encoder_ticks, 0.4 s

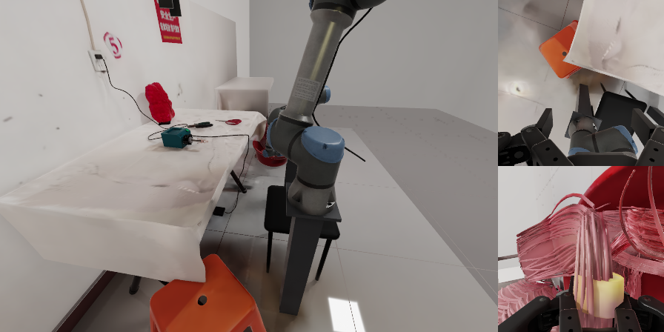R joints -148 -211 -51 55 60 -254, 120 -1115 263, -3 -91 -40, 4 40 -91, 31. L joints -51 -73 -79 -117 90 20, 334 512 1215, 0 0 -100, 31 -95 0, 86. Camera 121 932 1159, 14 -84 -52, -99 -16 0
362,-358,1466,2670,2728,-847,31,1466,1214,1144,713,3078,2274,86

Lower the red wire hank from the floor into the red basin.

368,-380,1477,2676,2726,-850,0,1466,1214,1144,713,3078,2274,87
